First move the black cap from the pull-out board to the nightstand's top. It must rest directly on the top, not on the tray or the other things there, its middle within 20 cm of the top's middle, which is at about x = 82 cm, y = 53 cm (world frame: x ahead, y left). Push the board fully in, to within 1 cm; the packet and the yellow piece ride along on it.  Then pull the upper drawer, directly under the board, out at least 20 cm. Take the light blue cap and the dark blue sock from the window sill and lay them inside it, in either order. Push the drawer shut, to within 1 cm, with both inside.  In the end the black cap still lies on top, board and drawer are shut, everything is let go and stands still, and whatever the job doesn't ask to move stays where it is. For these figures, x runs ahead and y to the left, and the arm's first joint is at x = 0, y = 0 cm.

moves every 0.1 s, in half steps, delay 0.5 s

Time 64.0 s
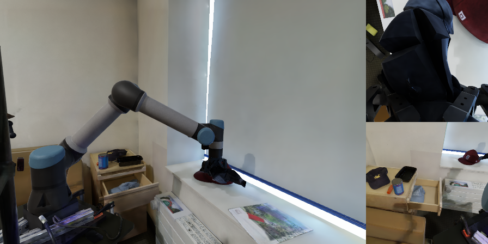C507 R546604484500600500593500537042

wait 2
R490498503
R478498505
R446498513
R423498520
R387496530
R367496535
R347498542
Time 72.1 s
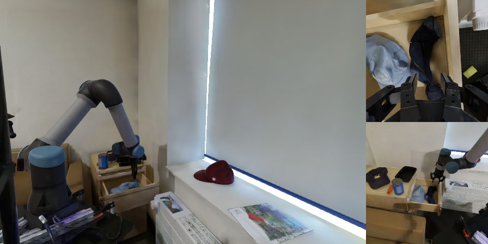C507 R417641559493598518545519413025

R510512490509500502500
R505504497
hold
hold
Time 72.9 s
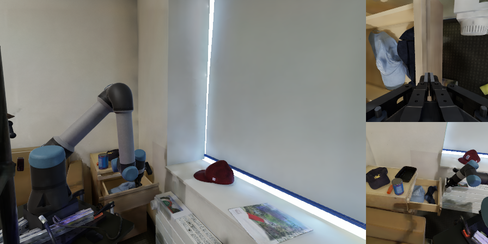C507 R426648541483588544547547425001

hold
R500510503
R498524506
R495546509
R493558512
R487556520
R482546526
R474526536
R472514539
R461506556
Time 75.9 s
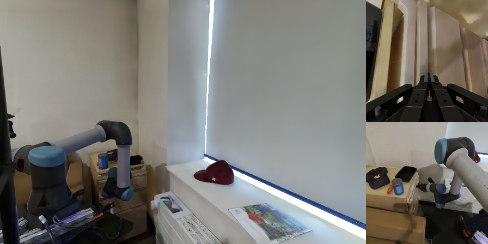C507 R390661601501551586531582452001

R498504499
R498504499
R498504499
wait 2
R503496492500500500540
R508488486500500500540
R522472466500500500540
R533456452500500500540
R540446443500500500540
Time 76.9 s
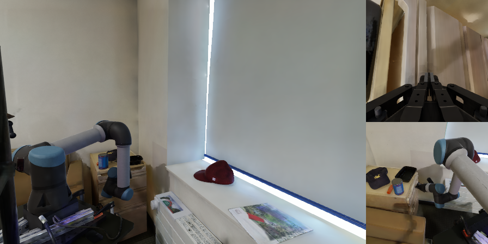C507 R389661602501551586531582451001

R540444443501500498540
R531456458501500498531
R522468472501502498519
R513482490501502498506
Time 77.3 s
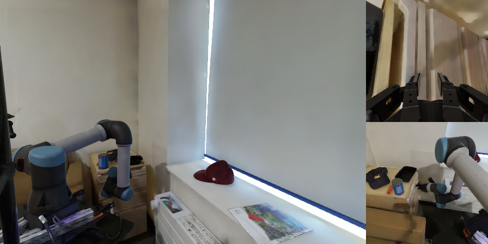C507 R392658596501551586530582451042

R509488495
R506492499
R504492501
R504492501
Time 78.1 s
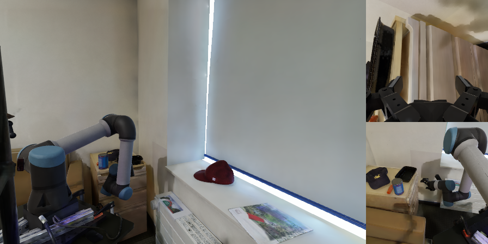C507 R398650587501551586530582451085

hold
hold
hold
hold
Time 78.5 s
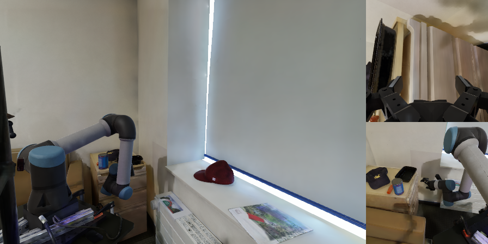C507 R398649587501551586530582451085

hold
hold
hold
hold
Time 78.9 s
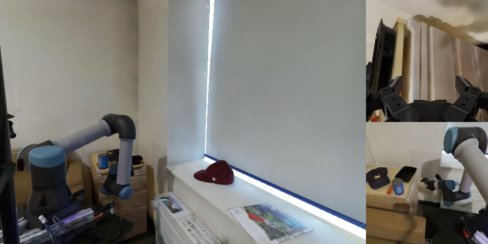C507 R398649587501551586531582451085

hold
hold
hold
hold
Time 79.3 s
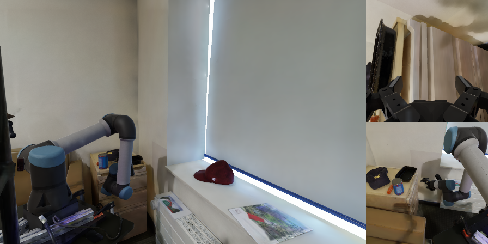C507 R398649587502551586531582451085

done
